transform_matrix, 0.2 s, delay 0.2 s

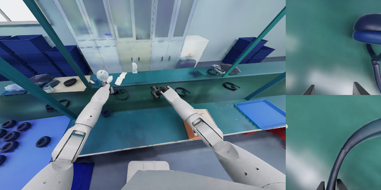R 769 -54 63, 39 43 -81, 75 -66 1, 11. L 735 434 133, 45 28 -85, 48 -88 -4, 35. Base. Camera 160 62 775, 65 1 -76, 0 -100 -1
right matrix: 0.536 0.748 0.392 0.769 0.614 -0.664 0.427 -0.054 0.580 0.012 -0.815 0.063; gripper: 0.011
left matrix: 0.755 0.481 0.446 0.735 0.392 -0.876 0.282 0.434 0.526 -0.038 -0.850 0.133; gripper: 0.035
base: 0.000 0.000 0.000

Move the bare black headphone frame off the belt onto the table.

right matrix: 0.537 0.747 0.392 0.769 0.614 -0.664 0.427 -0.056 0.579 0.011 -0.815 0.063; gripper: 0.000
left matrix: 0.754 0.482 0.446 0.735 0.397 -0.876 0.275 0.431 0.523 -0.030 -0.852 0.131; gripper: 0.036
